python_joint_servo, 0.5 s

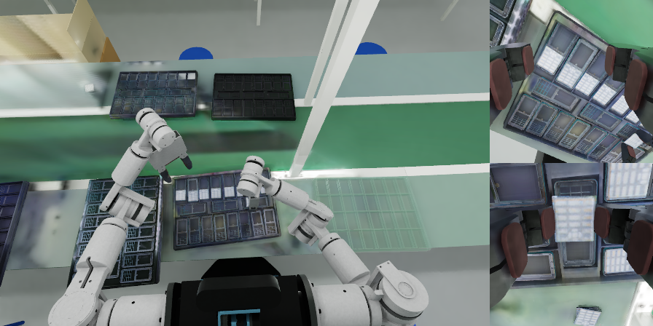R joints 156 -109 34 69 49 -116 160, 458 -68 34, 1 0 -100, 100 -2 1, 53. L joints -153 -91 130 -78 -43 124 -85, 583 278 159, 1 -1 -100, 55 -84 1, 102. Camera 48 -6 1288, 45 -3 -89, -5 -100 1
right.servo_j([2.725, -1.908, 0.597, 1.202, 0.863, -2.032, 2.796])
right.gripper.move(0.053)
left.servo_j([-2.662, -1.587, 2.265, -1.367, -0.751, 2.167, -1.487])
left.gripper.move(0.102)

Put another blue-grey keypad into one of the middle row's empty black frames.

right.servo_j([2.740, -1.939, 0.543, 1.163, 0.883, -1.995, 2.812])
left.gripper.move(0.101)
